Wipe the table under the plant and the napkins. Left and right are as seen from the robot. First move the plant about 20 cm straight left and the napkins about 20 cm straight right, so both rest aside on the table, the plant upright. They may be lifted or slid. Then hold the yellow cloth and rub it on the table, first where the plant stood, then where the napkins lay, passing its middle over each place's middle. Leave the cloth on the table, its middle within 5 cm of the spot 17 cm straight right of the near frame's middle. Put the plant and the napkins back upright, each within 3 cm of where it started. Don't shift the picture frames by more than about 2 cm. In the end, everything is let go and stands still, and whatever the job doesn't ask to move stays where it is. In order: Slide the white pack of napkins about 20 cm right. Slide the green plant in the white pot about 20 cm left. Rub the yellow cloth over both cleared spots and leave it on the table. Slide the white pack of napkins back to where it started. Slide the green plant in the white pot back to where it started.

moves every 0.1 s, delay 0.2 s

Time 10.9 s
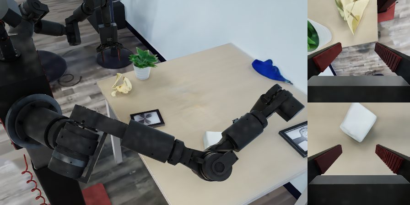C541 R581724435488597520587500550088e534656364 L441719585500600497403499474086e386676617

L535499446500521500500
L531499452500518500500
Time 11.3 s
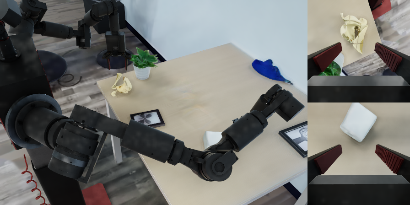C541 R581724435488597520587500550088e534656364 L453719565498600500400498505086e405674605

L506499491500503500500
L502499497
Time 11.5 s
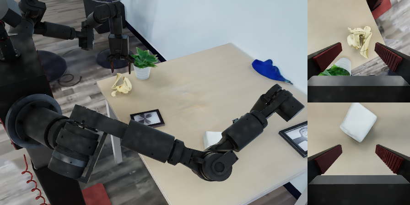C541 R581724435488597520587500550088e534656364 L457719558499600499401499512086e410673601

hold
hold
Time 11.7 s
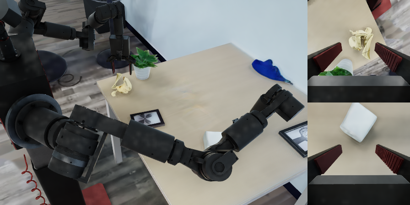C541 R581724435488597520587500550088e534656364 L458719557499600499401499514086e411673600

hold
L499504501500502500500
L498508502500504500500
L496515503500505500500
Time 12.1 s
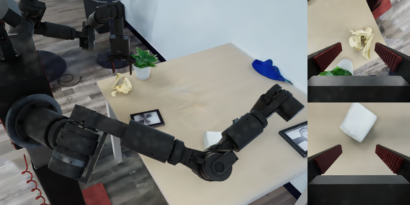C541 R581724435488597520587500550088e534656364 L458719557499600499401499515086e411673600

L496520504500506500500
L497521503500504500500
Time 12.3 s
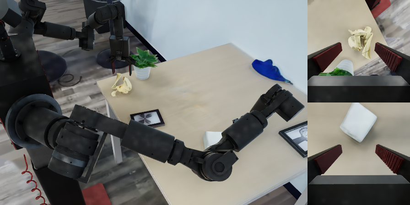C541 R581724435488597520587500550088e534656364 L458721557499600499402499518086e409674601

L498520501
L499519500
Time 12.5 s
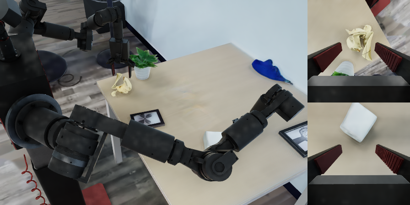C541 R581724435488597520587500550088e534656364 L457725558499600499403499522086e407676602

L499519500
L499519500
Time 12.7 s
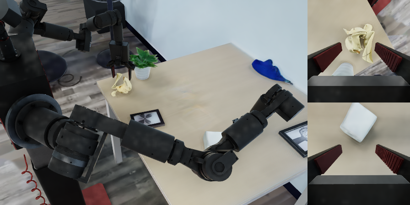C541 R581724435488597520587500550088e534656364 L457729558499600499403499523086e405677602

L499519500
L499516500
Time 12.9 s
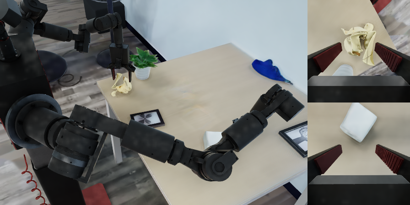C541 R581724435488597520587500550088e534656364 L457733558499600500403499523086e403679602

L499514501
L500508500500500500489
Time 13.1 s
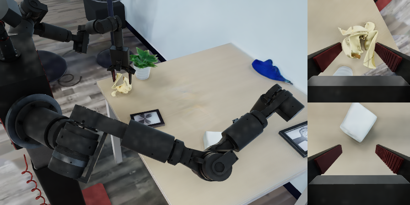C541 R581724435488597520587500550088e534656364 L457736558499600500403499523086e402680603

L500502500500500500489
L500500500500500500481
